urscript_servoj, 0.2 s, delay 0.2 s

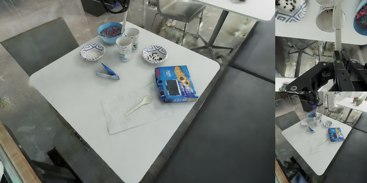R joints -2 30 8 -93 -6 155 0, 810 68 260, 52 6 -85, -11 99 0, 9. Camera 317 -418 558, 44 37 -82, 64 -77 -1
servoj([-0.0397, 0.5233, 0.1391, -1.6234, -0.0987, 2.7062, 0.0082])
rq_move(230)

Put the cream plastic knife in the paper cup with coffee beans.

servoj([-0.0120, 0.5548, 0.1127, -1.5637, -0.1174, 2.6964, 0.0563])
rq_move(255)
